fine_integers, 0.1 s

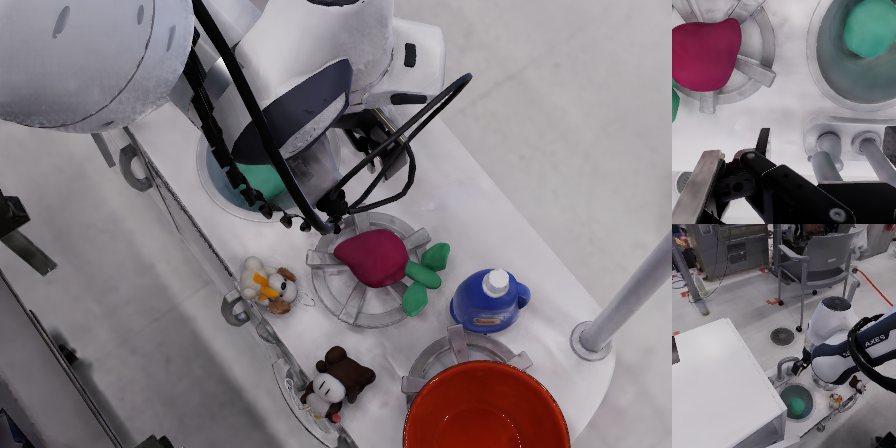R 675 93 110, 10 6 -99, -11 99 5, 85. Camera 418 -250 983, 20 29 -94, 82 -58 0
67527,9321,10967,-1567,30331,836,8524

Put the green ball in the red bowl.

61625,13857,5747,-5708,29526,947,7960
